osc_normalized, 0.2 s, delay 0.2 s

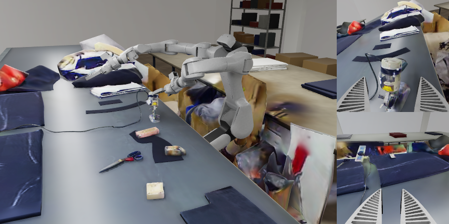R 784 -479 318, 85 -25 -47, -28 -96 0, 43. L 320 -314 197, 29 -81 -51, -96 -21 -21, 117. Camera 945 1637 812, -31 -89 -34, -94 33 0

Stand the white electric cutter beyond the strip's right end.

[-0.004, -0.001, -0.007, 0.000, 0.000, 0.000, 0.28, 0.067, -0.179, -0.105, 0.002, 0.002, -0.009, -0.85]
